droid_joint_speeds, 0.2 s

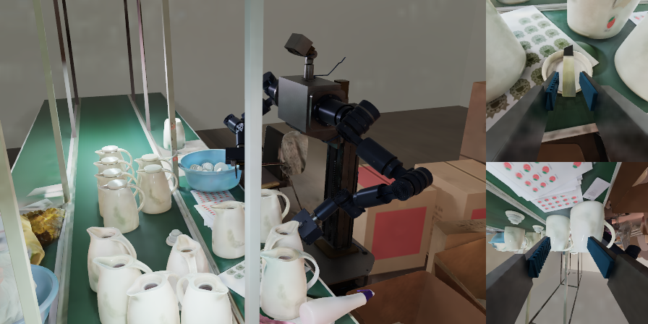R joints 138 -66 -1 114 16 -35 35, 321 0 183, 27 83 -49, -95 31 -2, 49. L joints -50 -29 145 -127 68 55 -102, 298 412 35, 74 -12 -66, -17 -99 0, 27. Camera 950 1741 926, -32 -88 -34, -94 34 0

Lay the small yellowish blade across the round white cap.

[0.00, 0.00, 0.00, 0.00, 0.00, 0.00, 0.00, 0.46, 0.08, 0.14, 0.00, -0.24, -0.03, 0.12, 0.06, 0.68]
